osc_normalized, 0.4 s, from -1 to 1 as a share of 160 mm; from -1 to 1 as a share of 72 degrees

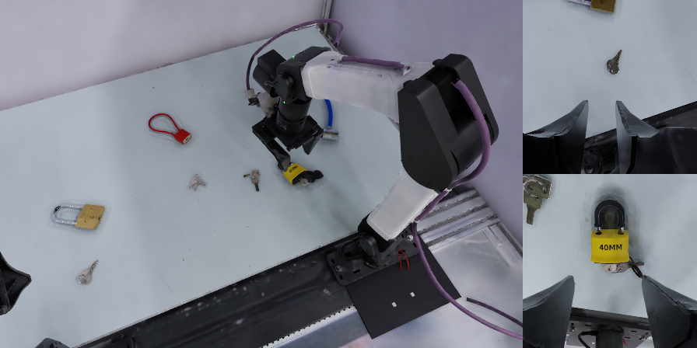R 251 -227 82, 13 3 -99, 30 -95 1, 65. L 151 311 183, 66 -22 -71, -32 -95 0, 25. Camera -111 -10 700, 48 -18 -86, -37 -93 -1

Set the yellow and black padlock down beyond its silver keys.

[0.020, -0.009, -0.187, 0.006, 0.006, 0.008, -0.38, 0.000, 0.000, 0.000, 0.000, 0.000, 0.000, 0.40]
